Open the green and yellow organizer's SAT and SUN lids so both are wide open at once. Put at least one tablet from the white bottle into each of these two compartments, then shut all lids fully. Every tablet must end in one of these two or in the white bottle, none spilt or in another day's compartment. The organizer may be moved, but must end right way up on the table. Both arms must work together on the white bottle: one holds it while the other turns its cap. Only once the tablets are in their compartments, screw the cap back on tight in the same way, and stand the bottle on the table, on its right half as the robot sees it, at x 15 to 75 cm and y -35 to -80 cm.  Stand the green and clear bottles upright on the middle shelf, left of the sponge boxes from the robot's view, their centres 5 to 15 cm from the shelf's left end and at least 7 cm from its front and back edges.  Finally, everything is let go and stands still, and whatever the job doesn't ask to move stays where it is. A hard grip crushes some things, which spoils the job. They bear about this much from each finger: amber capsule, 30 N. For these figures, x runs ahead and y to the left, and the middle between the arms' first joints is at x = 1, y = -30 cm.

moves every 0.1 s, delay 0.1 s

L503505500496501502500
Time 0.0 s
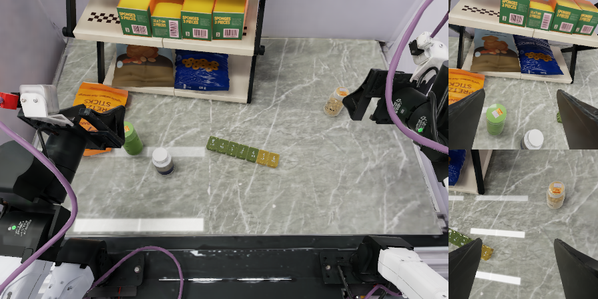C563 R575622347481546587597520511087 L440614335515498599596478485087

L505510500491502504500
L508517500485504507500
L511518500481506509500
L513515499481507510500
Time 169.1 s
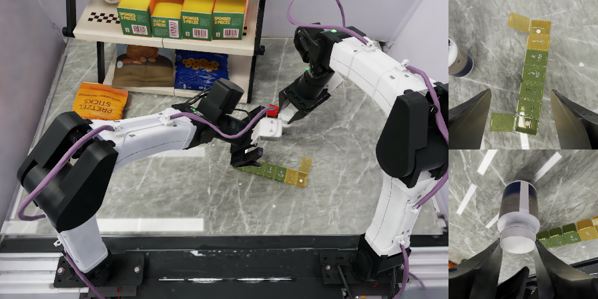C563 R545663362493599509563511423038 L527663332583555492485508401072

R506509492493499495490 L498518489502509509500
R506507492493499495490 L498513490501507507500
R505509492493499495490 L499511491501507506500
R505509492493499495490 L499511490501507506500
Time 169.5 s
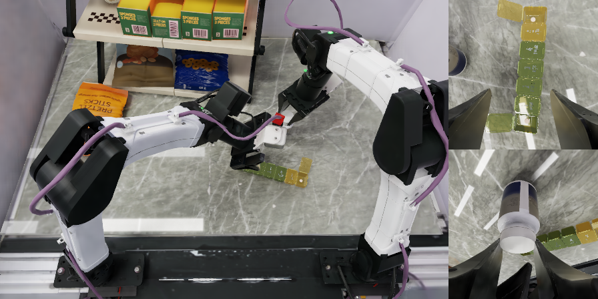C563 R545666362495600507563509423038 L527667331579560489480508402072

R505510492492499496490 L500511489501508506500
R505509493493499496490 L500511489501507506500
R505507493493499496490 L499509490500506505500
R505503493494499496490 L499506491500505503500
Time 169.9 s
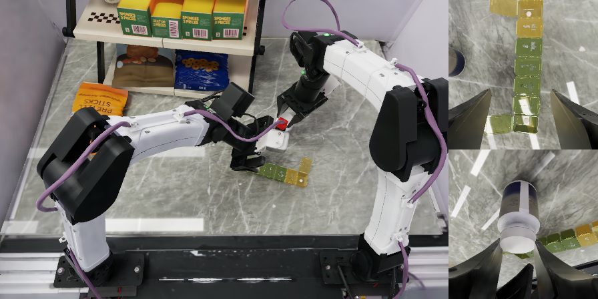C563 R545668361495600505563507422038 L527669330576564487476508403072

R505502493494499496490 L499504493500504502500
R505502492494499496490 L499503493500504501500
R506502492494499496490 L500503493500503501500
R505502492495499497490 L500503493500503501500
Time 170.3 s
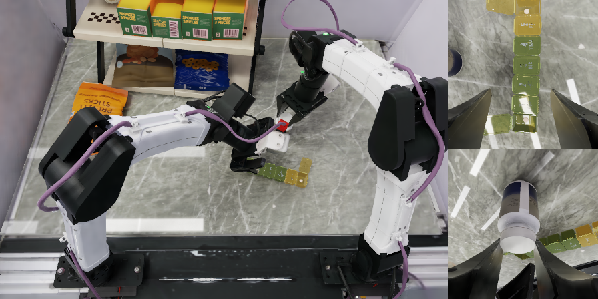C563 R545668362496600504563506422038 L527669330575565486475509404072

R505502492496499497490 L500503493499503501500
R504502492497499498490 L500502494
R503501494 L499502497
R501501497
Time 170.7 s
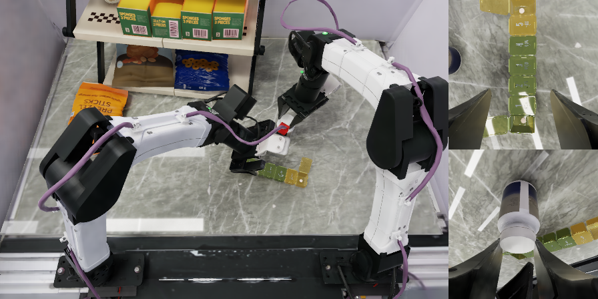C563 R546668360498600501563502422038 L526670329574566485473508404072

hold
L501498500
L501498500
L501498500
L501498500
L501498500
hold
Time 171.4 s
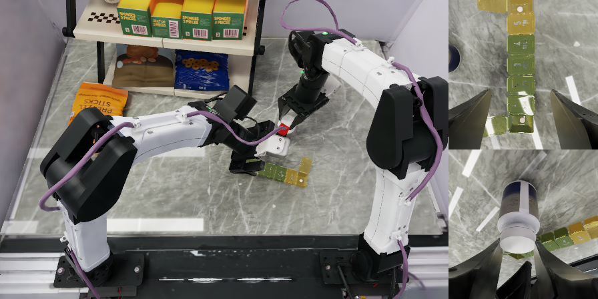C563 R546668360499600501563502423038 L526670328574566484473508404072

hold
hold
hold
R500501500500500500525 L501509501499499502500
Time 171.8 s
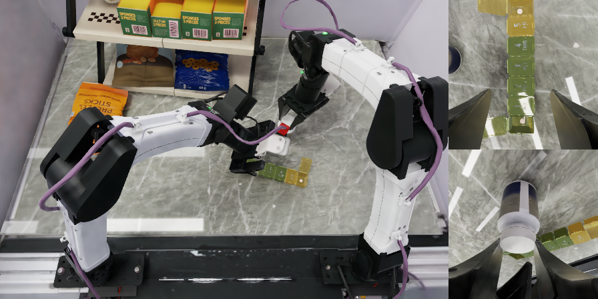C563 R546668360499600501563501423038 L527670328574565484472508404072

R500501500500500500525 L502519503497499503500
R500486500500500500524 L502524503496499504500
R501471501 L502524503496500504500
R504461499502495504500 L501519502497500503500
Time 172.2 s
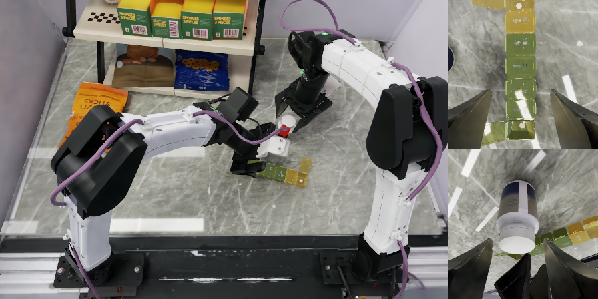C563 R547668359499600500563500423062 L527676329572567481472503404072

R508454499504490508500 L501514502498500502500
R512464494506484512500 L500514501498499502500
R514467492508480515500 L499515501498499503500
R517474492512478517500 L500510501
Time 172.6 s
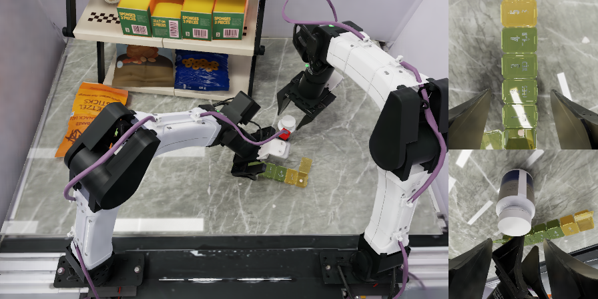C563 R548661357493600500572505431062 L527681329570569479472500404072

R515481494514477517500 L501505502
R512487497517476517460
R510488500519476517460
R509488502522476516460
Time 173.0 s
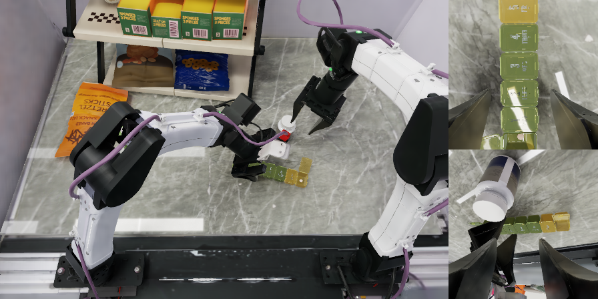C563 R554660351478597504584521451021 L527682329569569479472499404072

R510487503523476516477
R509487504525476515481
R509487504526476514495
R508489504527476513500
